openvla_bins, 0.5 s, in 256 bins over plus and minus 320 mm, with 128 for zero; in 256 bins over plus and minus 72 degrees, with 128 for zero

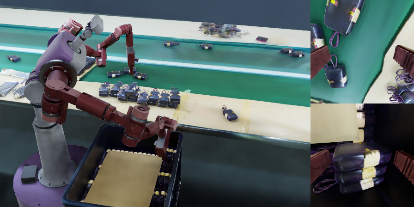R 60 271 1923, 14 62 77, 22 -78 59, 92. L -163 -228 2281, 1 83 56, 13 56 -82, 92. Camera 1173, 0 -83 -56

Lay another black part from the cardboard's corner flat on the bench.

127 134 125 128 128 128 255 128 128 128 128 128 128 255
